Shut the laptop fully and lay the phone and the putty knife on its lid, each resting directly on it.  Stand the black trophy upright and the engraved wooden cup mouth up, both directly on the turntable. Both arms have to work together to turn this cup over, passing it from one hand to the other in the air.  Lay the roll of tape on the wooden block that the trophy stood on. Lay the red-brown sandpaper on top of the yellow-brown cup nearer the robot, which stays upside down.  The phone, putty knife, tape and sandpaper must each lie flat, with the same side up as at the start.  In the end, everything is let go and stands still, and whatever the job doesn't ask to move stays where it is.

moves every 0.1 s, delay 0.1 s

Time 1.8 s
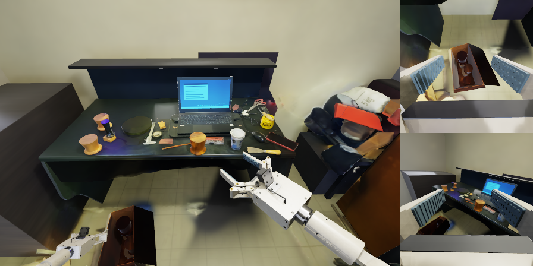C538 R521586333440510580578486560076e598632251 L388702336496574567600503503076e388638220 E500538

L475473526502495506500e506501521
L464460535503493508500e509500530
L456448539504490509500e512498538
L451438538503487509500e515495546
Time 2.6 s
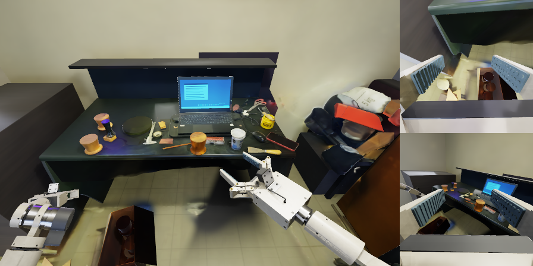C538 R521586333440510580578486560076e598632251 L350655358457567560589522539076e398630254 E500538

L473434492499483496500e520468553
L485442485498485492500e519464549
L496450480498487489500e518461543
L505457480499490488500e518461536
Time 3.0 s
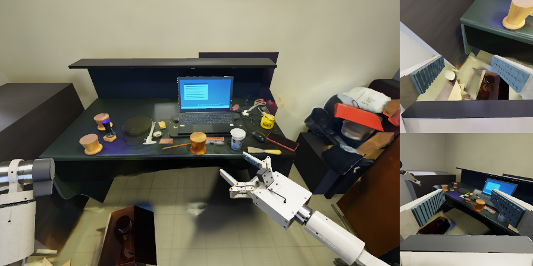C538 R521586333440510580578486560076e598632251 L342630351452574546580515559076e406616274 E500538

L512465481499492488500e516462530
L517471483498494489500e513466523
L518478485499497490500e511471518
L515485489500498492500e509478511
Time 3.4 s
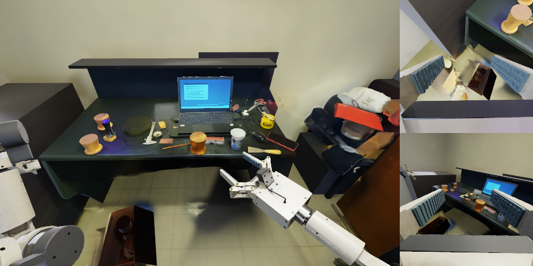C538 R521586333440510580578486560076e598632251 L348619343460582540576504565076e411603285 E500538

L509491494500499495500e504487507
L503496498e501495503
hold
hold
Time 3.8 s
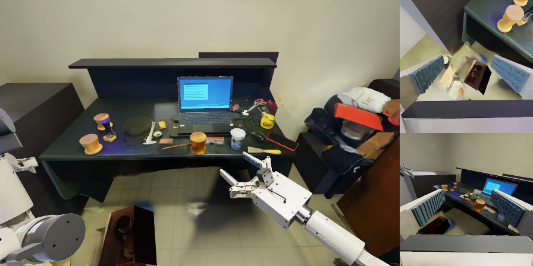C538 R521586333440510580578486560076e598632251 L351616341465585540575500566076e413598288 E500538

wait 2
B505498500
B509497500
B514496500
B517494500
B519494500
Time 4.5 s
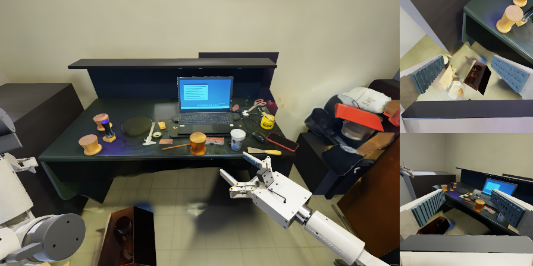C539 R520590330441510580579486560076e597636248 L350620339465585540575500566076e412602286 E500538

B519493500
B519493500
B519493501
B518493501
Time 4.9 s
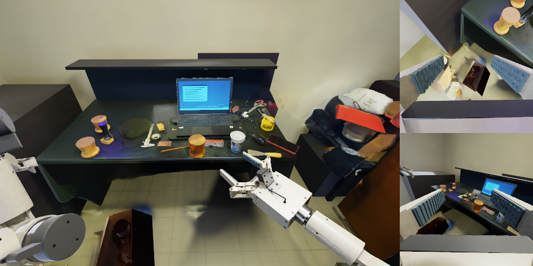C537 R521589333440510579578486561076e599635251 L352619340465585540575500567076e414601287 E500538

B518494500
B518494500
B518494500
B519493500
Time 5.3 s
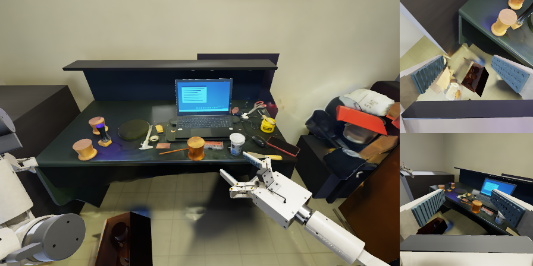C538 R520588332441510580579486560076e597634250 L351619340465585540575500566076e412601287 E500538

B519493500
B519493500
B519493501
B519493501
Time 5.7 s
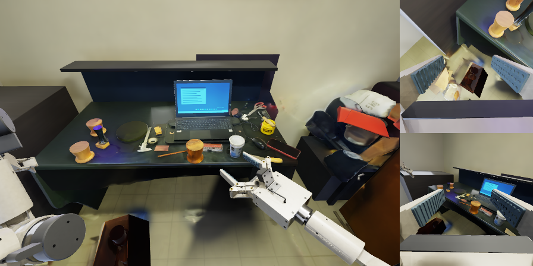C538 R523588337440510580578486561076e600634255 L354618344465585540575500566076e415600291 E500538

B518493500
B518493500
B518493500
B519494501
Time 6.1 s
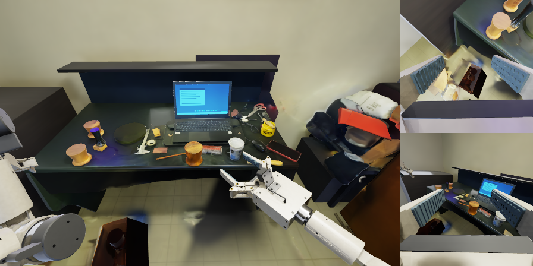C538 R523590331440510580578486560076e601636250 L354621339465585540575500566076e415603286 E500538

B519494500
B519494500
B519493500
B518493500
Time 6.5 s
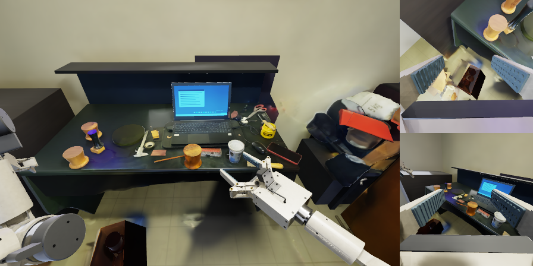C538 R520589333440510579578486561076e598635251 L351619340465585540575500566076e413601287 E500538

B518493501
B518493501
B519493500
B519493500
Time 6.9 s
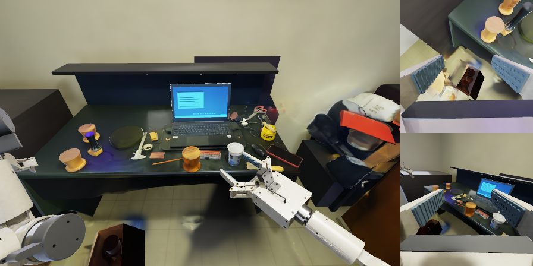C538 R520589333440510580578486561076e598635251 L351619340465585540575500566076e413601288 E500538

B519493500
B519494500
B519494501
B518494501
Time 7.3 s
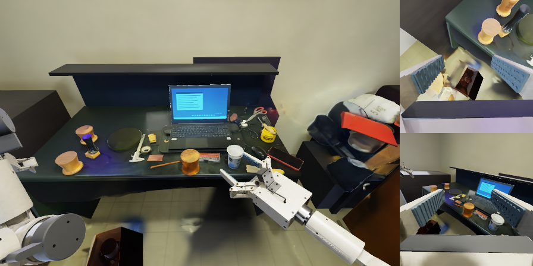C538 R519585333441510580579486560076e597631252 L350616342465585540575500566076e412598288 E500538

B518493500
B518493500
B519493501
B519493501
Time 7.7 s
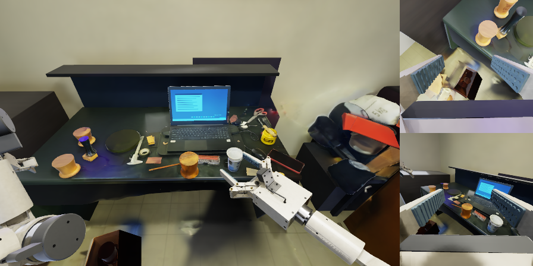C538 R524584333441510580579486560076e601630251 L355614341465585540575500566076e416596288 E500538

B519493500
B519493500
B519493501
B518494500
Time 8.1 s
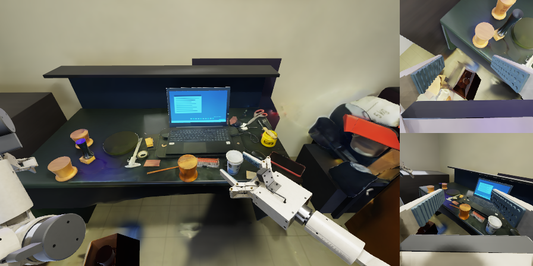C538 R519588333440510579578486561076e597634251 L349619340465585540575500566076e411601287 E500538

B518494500
B518494500
B518493501
B519495500
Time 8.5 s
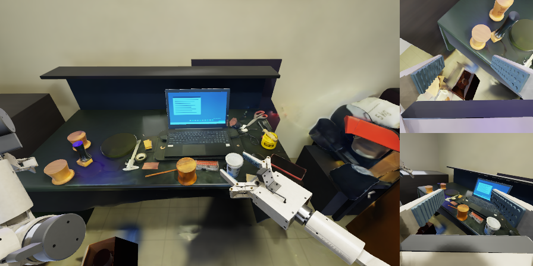C538 R522586339441510580579486560076e599632256 L352617347465585540575500566076e414599294 E500538

B519496500
B520498500
B520498500
B520499500
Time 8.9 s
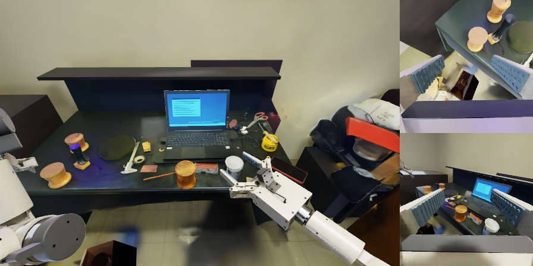C538 R520589332441510580579486560076e597635250 L351620341465585540575500566076e412602288 E500538

B519499500
B519499500
B519499500
B519499500
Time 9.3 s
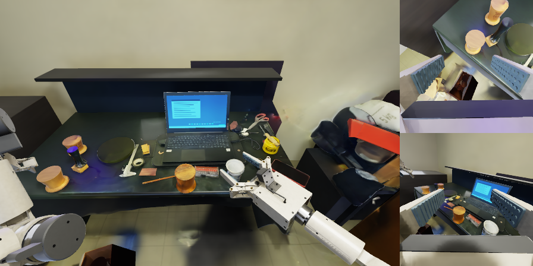C538 R524586332441510580579486560076e601632250 L355616342465585540576500566076e416598288 E500538

B519499500
B519499500
B519500500
B520500500
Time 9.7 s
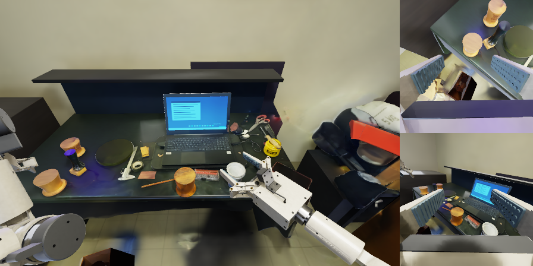C538 R521589332440510580578486561076e598635251 L351619340465585540575500566076e413602287 E500538

B520500500
B520500500
B519500500
B519500500
